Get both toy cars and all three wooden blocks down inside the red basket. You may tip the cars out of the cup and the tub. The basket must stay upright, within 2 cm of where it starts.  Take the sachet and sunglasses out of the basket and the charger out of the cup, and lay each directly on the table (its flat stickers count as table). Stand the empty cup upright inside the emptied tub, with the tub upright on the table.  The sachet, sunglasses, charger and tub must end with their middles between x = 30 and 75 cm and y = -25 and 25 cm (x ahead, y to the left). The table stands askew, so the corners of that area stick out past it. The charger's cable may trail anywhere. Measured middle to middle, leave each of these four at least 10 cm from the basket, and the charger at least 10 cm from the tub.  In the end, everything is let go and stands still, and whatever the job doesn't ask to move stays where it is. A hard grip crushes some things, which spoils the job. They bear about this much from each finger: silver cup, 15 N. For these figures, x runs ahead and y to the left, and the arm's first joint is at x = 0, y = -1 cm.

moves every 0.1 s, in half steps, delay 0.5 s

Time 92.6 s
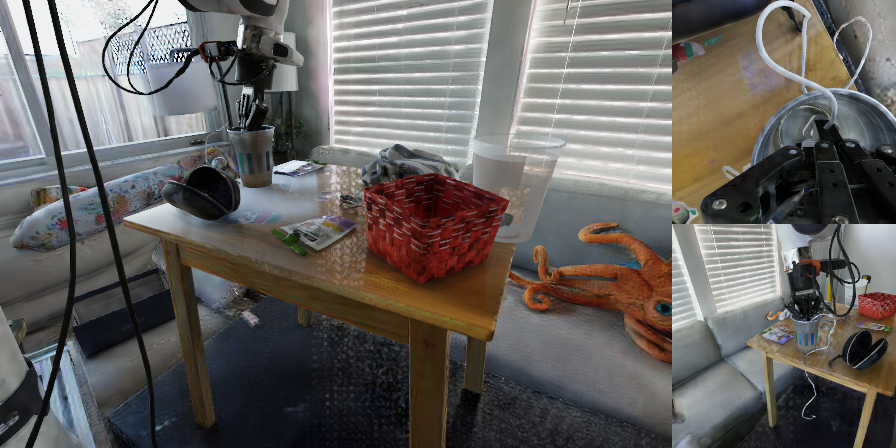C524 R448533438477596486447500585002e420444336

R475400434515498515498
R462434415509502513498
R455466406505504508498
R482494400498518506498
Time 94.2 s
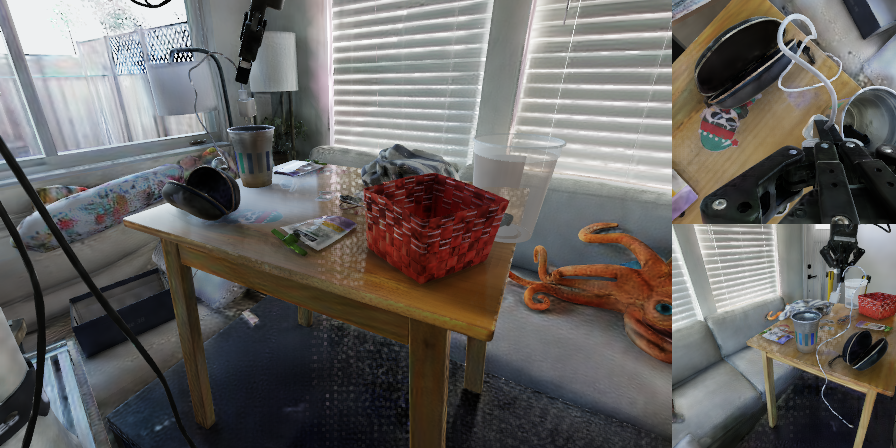C524 R457502413464593506484487598002e407438314

R498576452487556491498
R496578452487556491498
R494584449489554489498
R494588449491552489498
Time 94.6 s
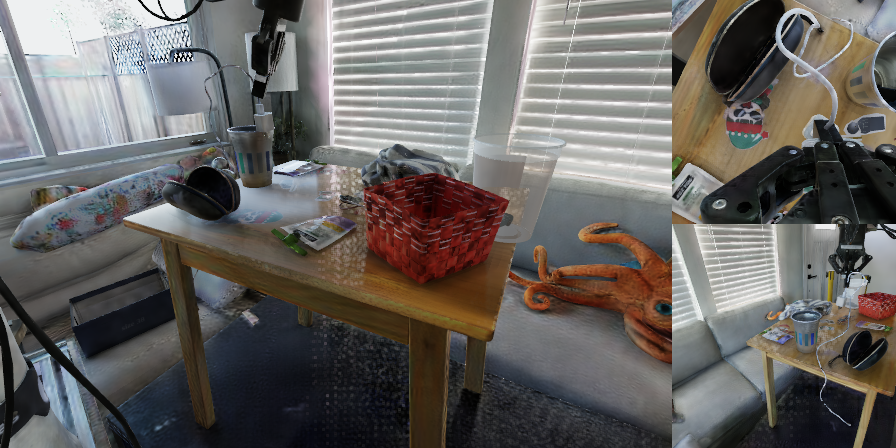C524 R464508407466593510511493599002e406438312

R492594447497538492498
R490596447502526494498
R489568457504514496498
R490552445518508499498
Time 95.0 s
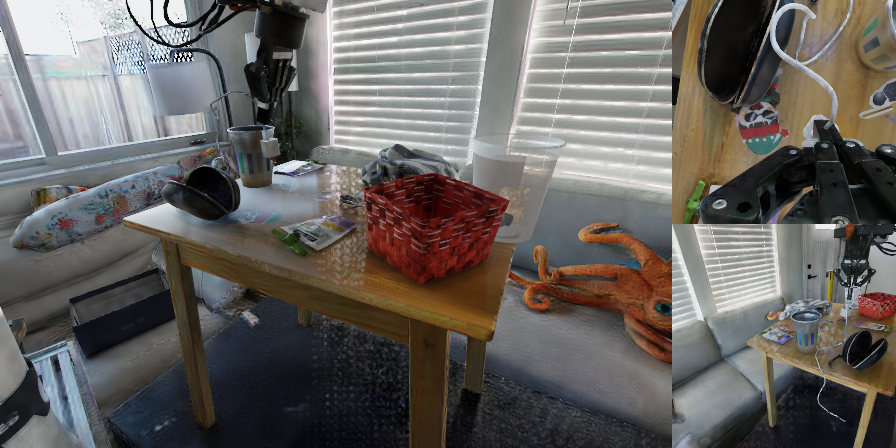C524 R466519403471595513537498593002e402438309

R493536435532504500498
R493522439530500498498
R491522433534500499498
R488526441532498496498
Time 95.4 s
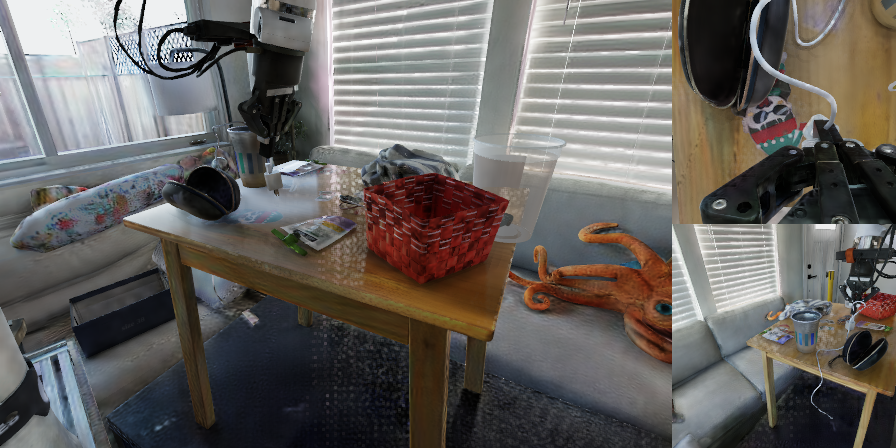C524 R466533398476596516554499584002e397438306

R486532445530498498498
R485530455524498498498
R485528465520496498498
R486524473518496497498
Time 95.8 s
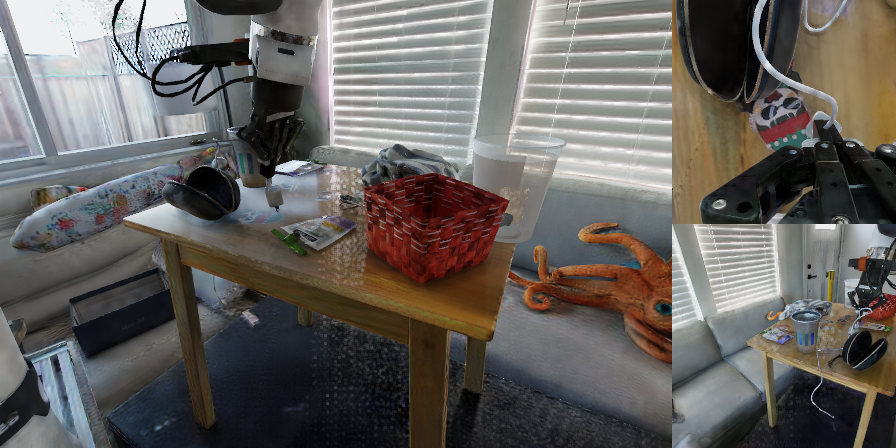C524 R467538392475593528557491582002e394439302

R486522479518496497498
R487520481516498499498
R487520481516498499498
R487520483516498499498
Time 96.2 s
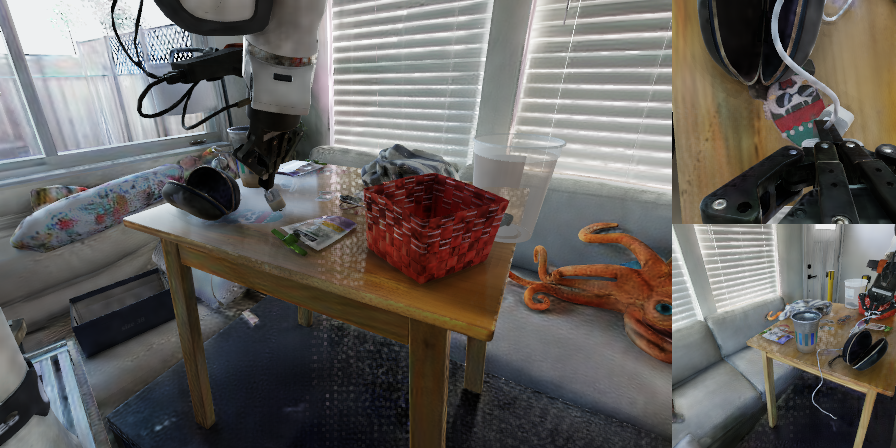C524 R467541385475588540557480579002e390440297

R485518485514496499498
R485514489510496499498
R483510493506496498498
R484506497504496496522
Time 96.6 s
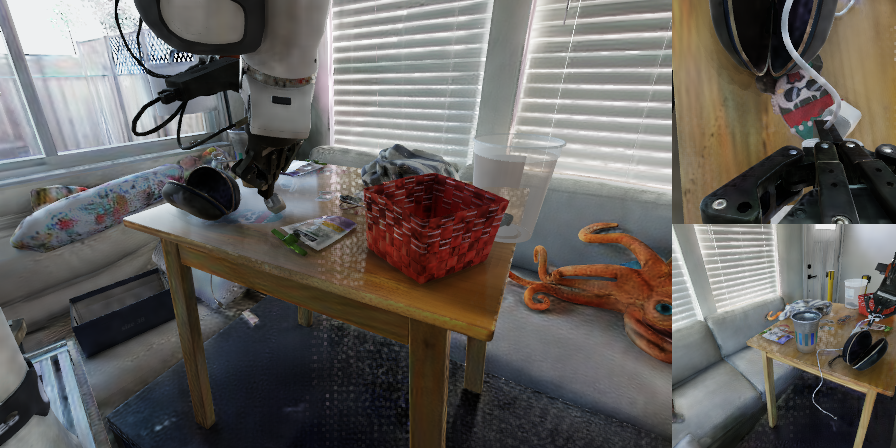C524 R467544383475585547557474578002e389441295

R484506497502496496522
R484506497502498498520
R486504497502498498510
R490500497
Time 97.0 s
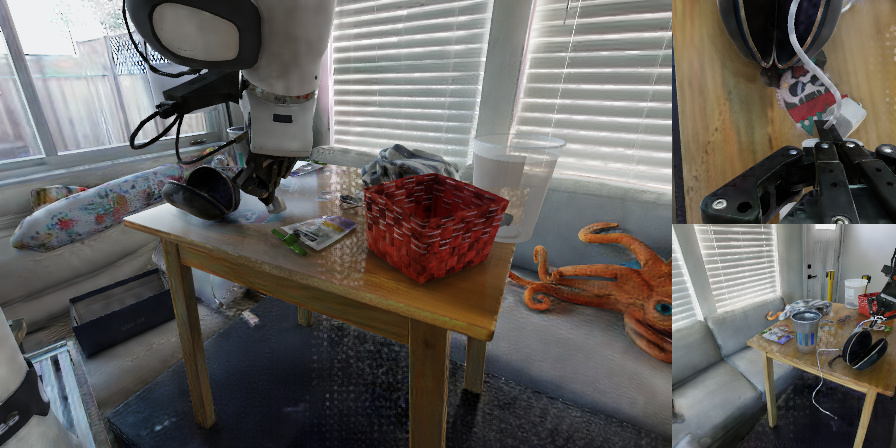C524 R468545381475582551558470576002e389441294

R496496498
R500496500
hold
hold
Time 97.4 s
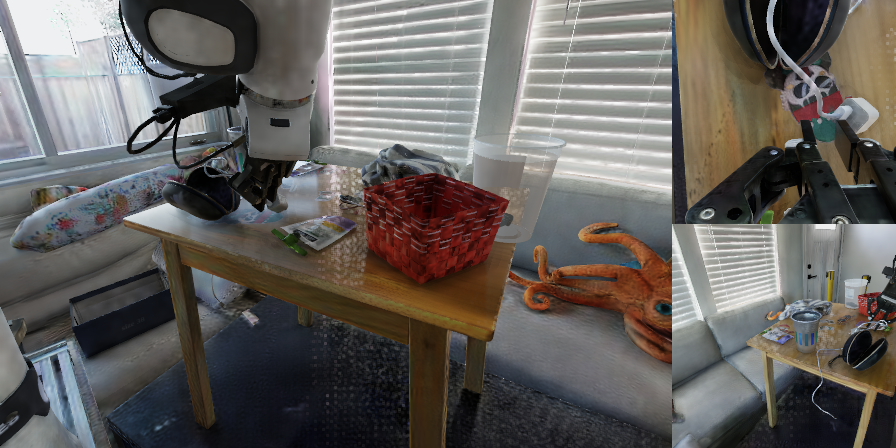C524 R467547381475582551557470577024e389441293

hold
hold
hold
hold
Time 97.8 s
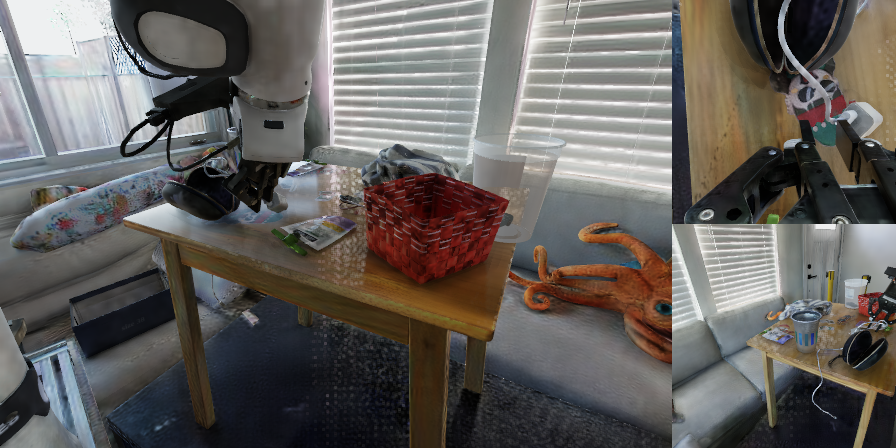C524 R465546381475582552556468576024e388442291

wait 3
R509466487
R516430473498498500500
R514412477490484493512
R509406481481474489512
R500420494473466484521
R496438506467462481512
R493452514465458479523
R493460517463458481514
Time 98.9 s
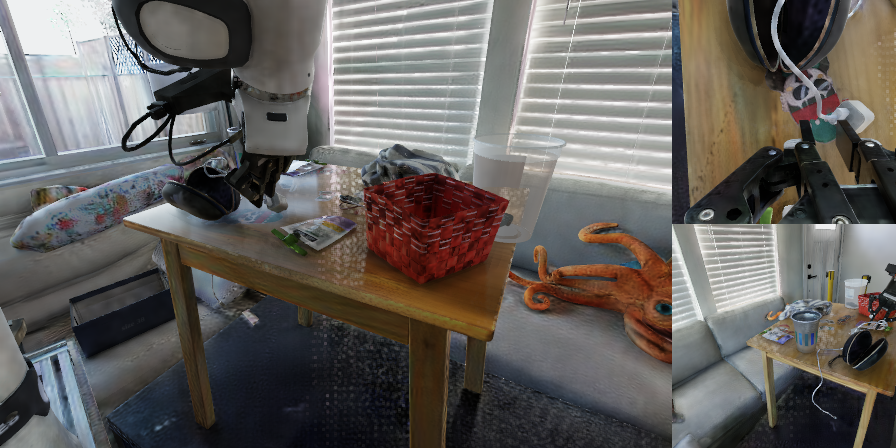C524 R467543380475582552555468577026e387442291

R496464520463458481523
R498466520463458481515
R496466526463456481517
R492466531463456481509
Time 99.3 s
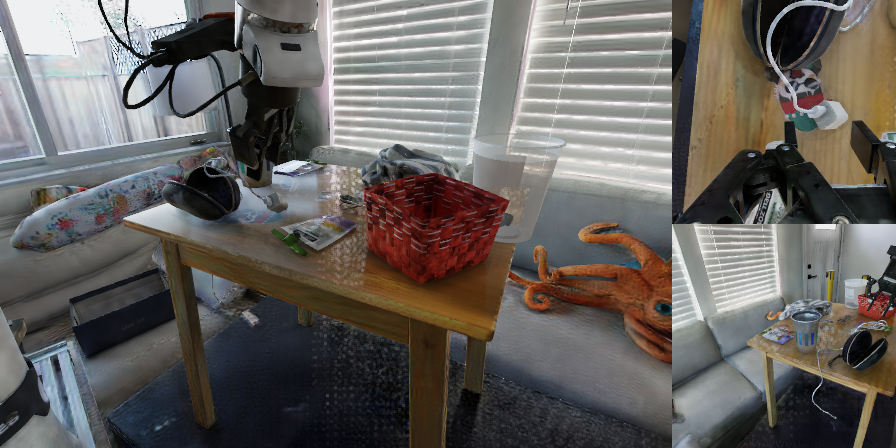C524 R468531380476588540538471588047e385442291

R485466543465454483515
R478468552465454483508
R469472562467454485506
R465476568469456486500
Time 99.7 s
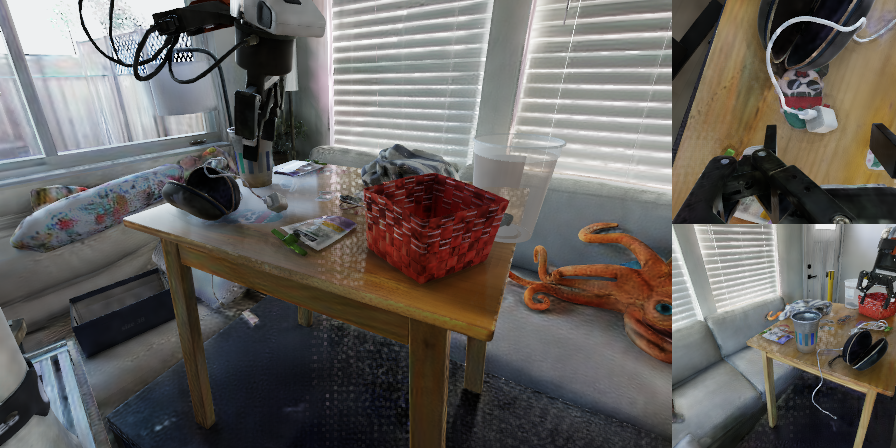C524 R467526384480596521514481597072e388441294

R470480556473464490500
R470482558475466490500
R469482560475466492500
R472484558477468492500
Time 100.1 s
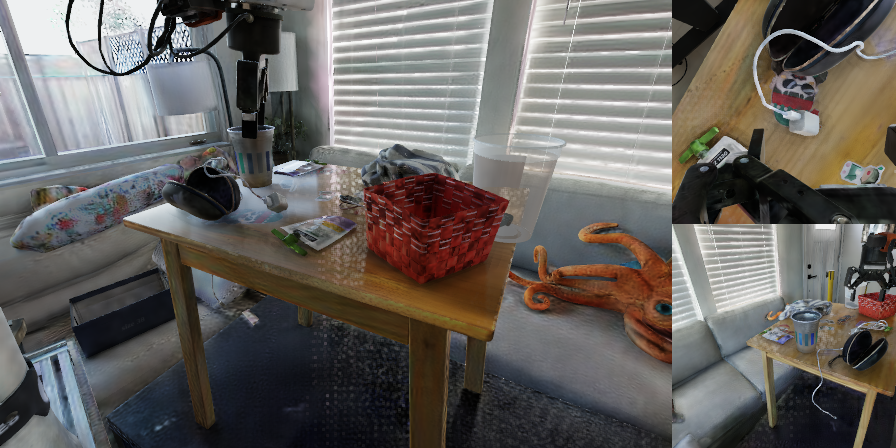C524 R463522391488599504491495599088e392440299

R469484566474464494500
R469486570470460494500
R480488551476468496500
R484490551474466498500
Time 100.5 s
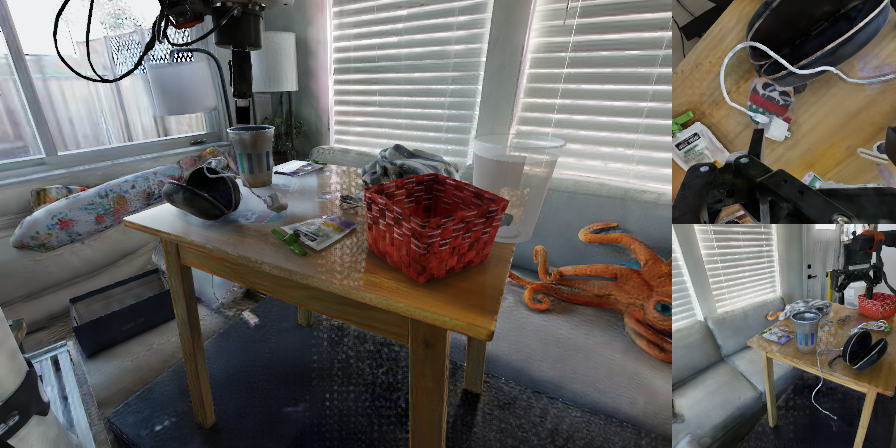C524 R456520402495600492471506596088e396439306

R488492549472462502500
R490492549468454504500
R488494555465452505500
R492496556465452507500
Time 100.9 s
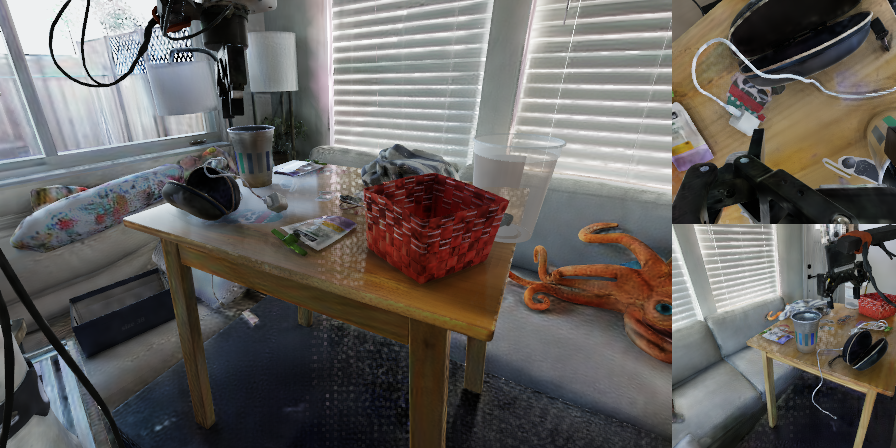C524 R450519412501598482455516588088e402438314

R494498554465452509500
R498496552465452509500
R498496552465452509500
R498494552467452510500
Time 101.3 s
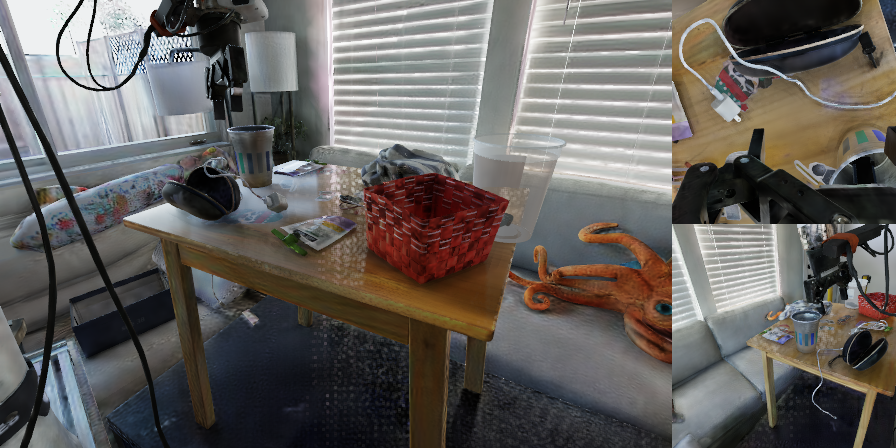C524 R446519419505596472438525575088e408440324

R498494554467452510500
R498494554467452510500
R498492554467452510500
R496492554467454510500
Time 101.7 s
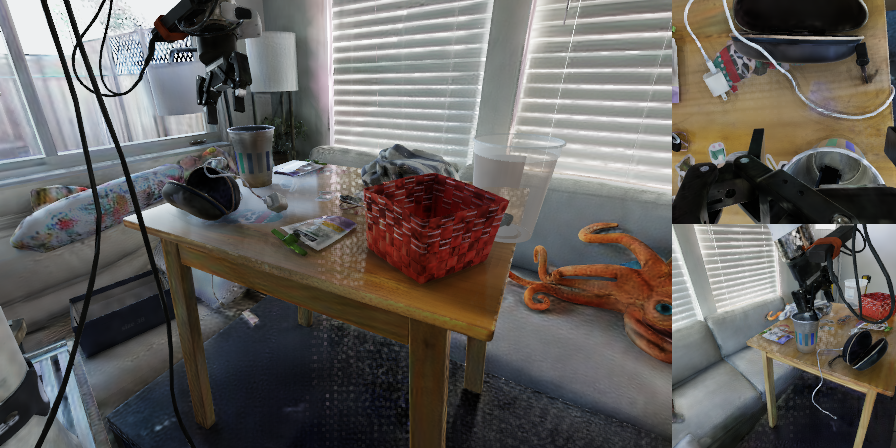C524 R443521426510591459421532553088e415444338

R496492554467454510500
R496494554467456510500
R498494552467456508500
R499498544465458505500
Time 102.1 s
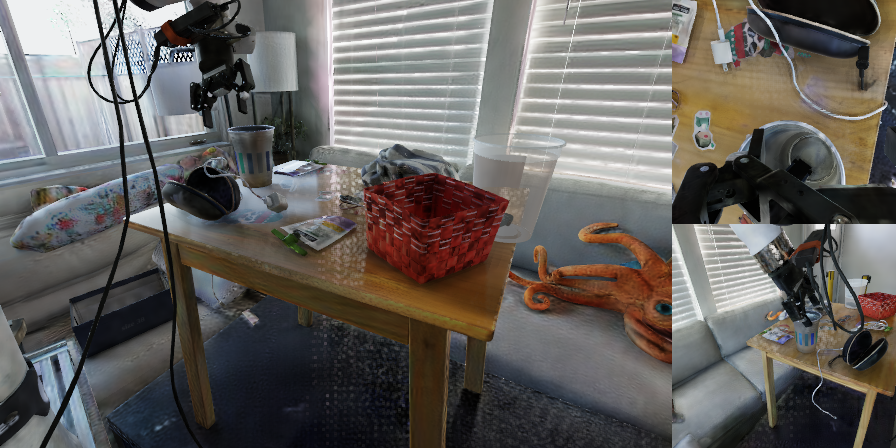C524 R440523434517585450409534525088e419452351

R501500538465460505500
R504502530464462501500
R506502523462464499500
R509502515460464495500
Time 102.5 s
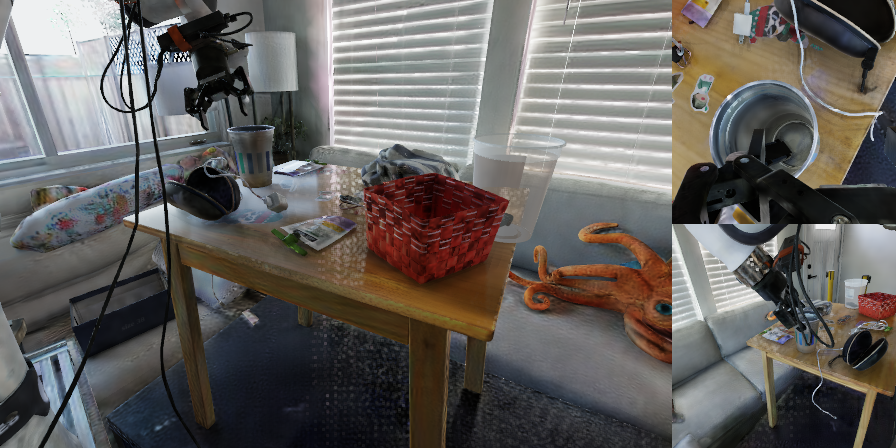C524 R438524441528577443405531496088e419462365

R512504507458466493500
R512504503459466491500
R514502499459468489500
R514500497459468487500
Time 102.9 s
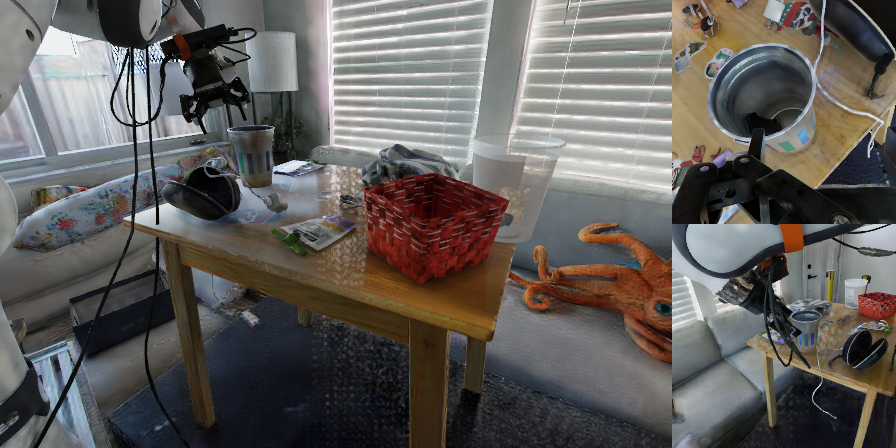C524 R436526446541567438409526469088e414473375

R516498495459466487500
R517498493459466485500
R517496493459464485500
R523506490459464485500
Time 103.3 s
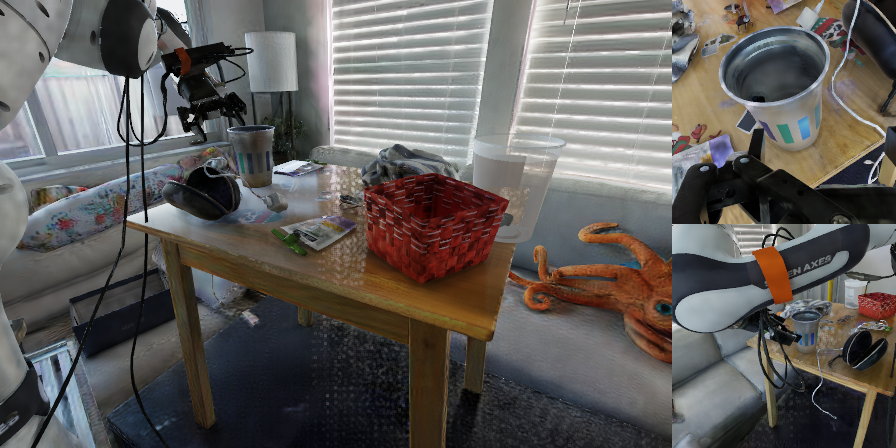C524 R436530449555554436418520446088e408481380

R529516488463466485500
R533510488473474488500
R537506487485484491500
R539498485492490493500
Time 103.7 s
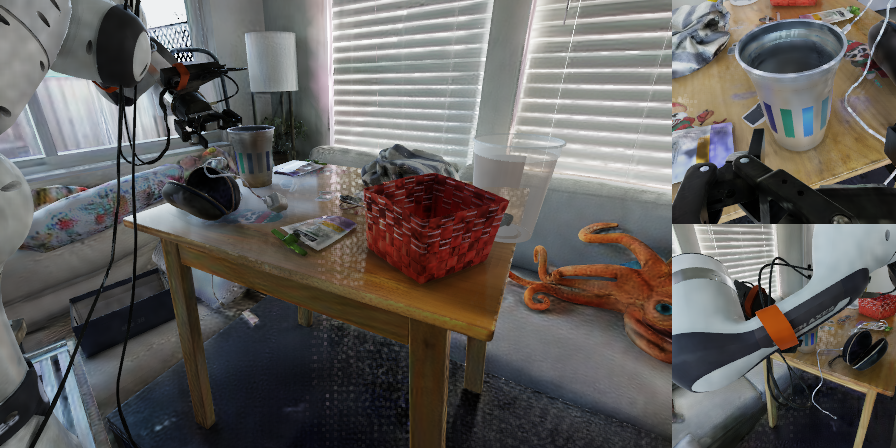C524 R435534449568539438430511429088e404484382

R539492487496494496500
R537488487500496496500
R535486489500496496500
R531486488502496496500
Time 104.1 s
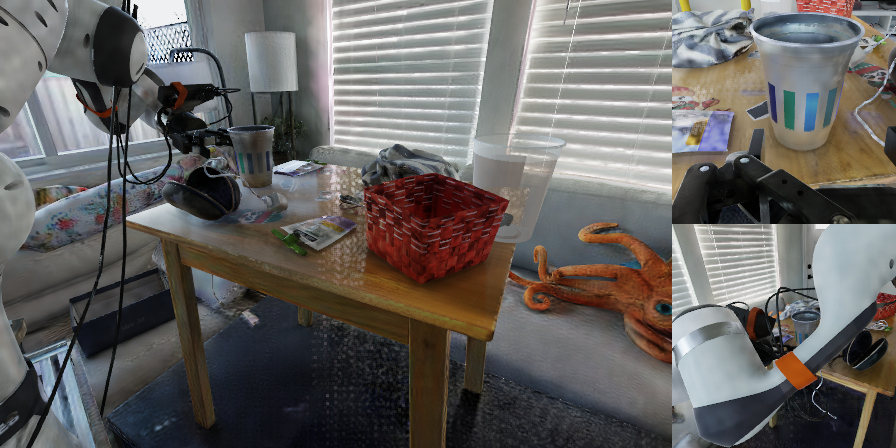C524 R436540448578526444442500419088e403484382

R529488488502496494500
R527490488502498494500
R525486490504498494500
R523482492504498494500
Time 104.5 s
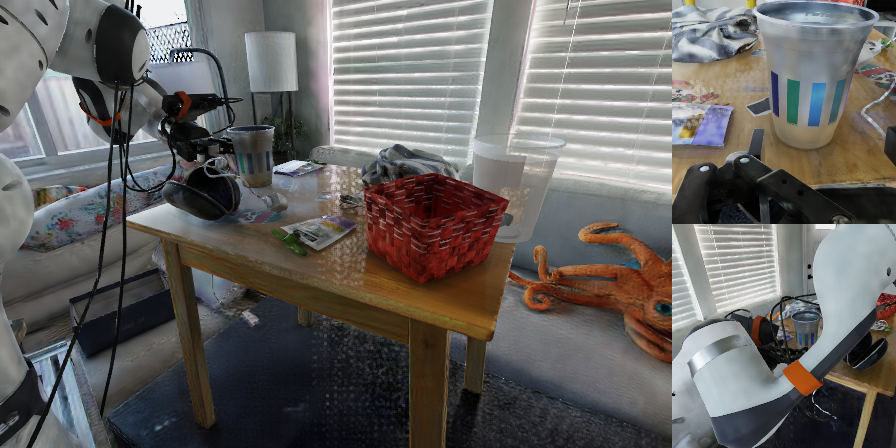C524 R439543447580523444443498418088e404483382

R521480494506498494500
R519476493506498494500
R519476493506498494500
R519474493506500494500
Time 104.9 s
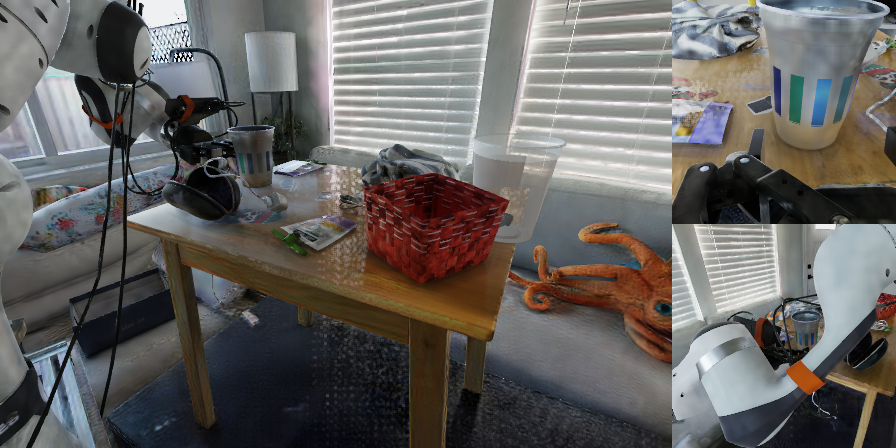C524 R440545446580523445444497417088e405483381

R516478495504500496500
R512484497
R506492498
hold
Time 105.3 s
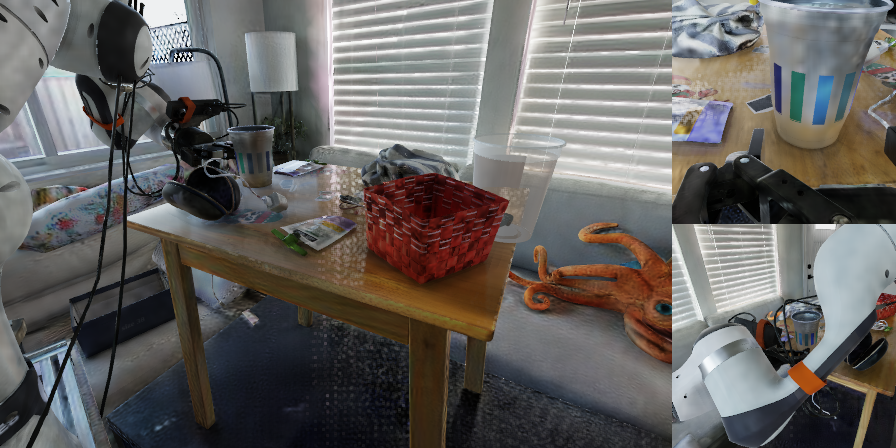C524 R441546446580522445444497417088e405482381

R498504502
R496506502
R496504504
R496502504
